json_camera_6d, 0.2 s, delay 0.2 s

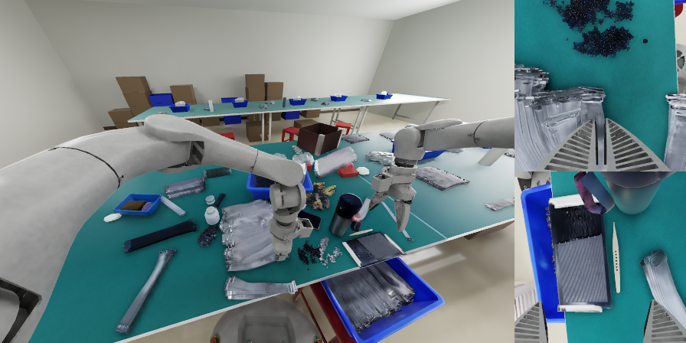R 536 196 607, 5 92 38, -15 -37 92, 119. L 87 339 575, 2 82 57, 13 57 -81, 9. Base. Camera 628, -1 -82 -57
{"right": {"position": [0.536, 0.196, 0.607], "rotation": [-0.987, 0.102, -0.121, -0.151, -0.373, 0.915], "gripper": 0.119}, "left": {"position": [0.087, 0.339, 0.575], "rotation": [0.991, -0.090, 0.102, 0.135, 0.565, -0.814], "gripper": 0.009}, "base": [0.000, 0.000, 0.000]}

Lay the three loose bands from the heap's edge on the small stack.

{"right": {"position": [0.536, 0.196, 0.607], "rotation": [-0.987, 0.101, -0.123, -0.152, -0.373, 0.915], "gripper": 0.119}, "left": {"position": [0.083, 0.325, 0.559], "rotation": [0.990, -0.087, 0.109, 0.139, 0.555, -0.820], "gripper": 0.000}, "base": [0.000, 0.000, 0.000]}
